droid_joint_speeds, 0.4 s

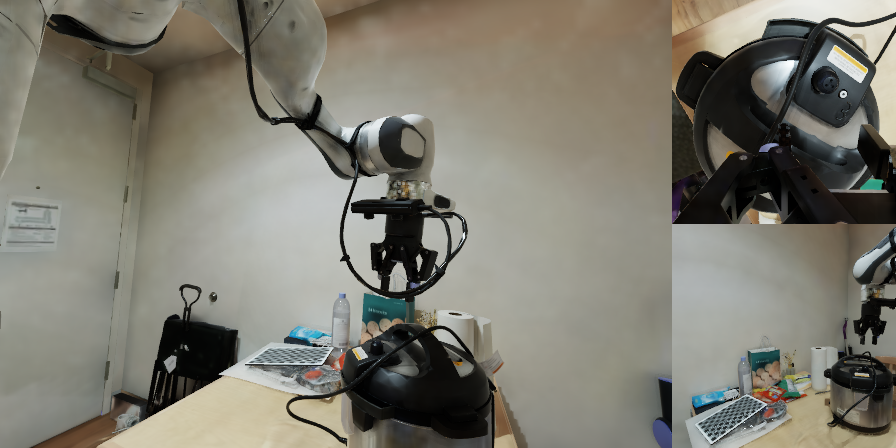R joints -6 4 -18 -109 6 110 -2, 524 -214 393, 0 8 -100, 40 91 7, 54. Camera -28 -304 484, 92 38 7, 38 -93 4

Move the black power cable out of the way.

[-0.15, 0.46, -0.06, 0.51, 0.08, -0.03, 0.17, 0.52]
